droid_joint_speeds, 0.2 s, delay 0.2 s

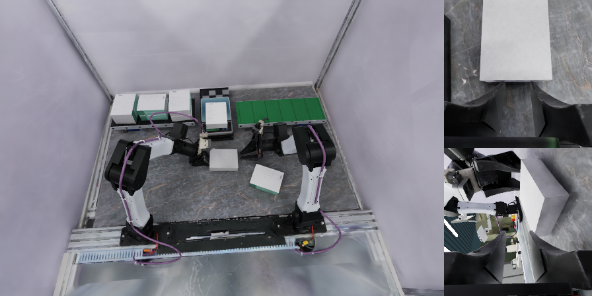R joints 5 118 47 27 -78 47, 304 -102 71, 5 99 -13, 0 -13 -99, 35. L joints -22 109 59 -15 52 58, 308 53 32, -6 -83 -55, -100 5 2, 39. Camera -175 2 968, 50 -2 -87, -6 -100 -2

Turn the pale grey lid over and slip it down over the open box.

[-0.23, -0.38, 0.29, -1.55, 0.07, -0.88, 0.57, -0.21, -0.09, 0.40, -0.49, -0.50, -0.18, 0.73]
